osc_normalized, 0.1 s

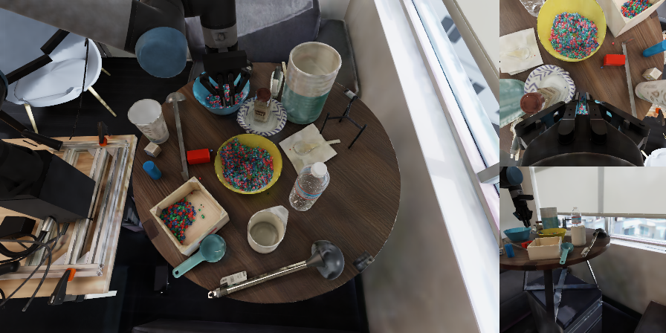R 596 143 110, 1 -21 -98, -99 -11 2, 12. Camera 628 -313 607, 3 45 -89, 100 -6 0

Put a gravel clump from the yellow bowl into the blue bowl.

[-0.029, 0.130, -0.049, 0.079, 0.006, 0.006, 0.99]
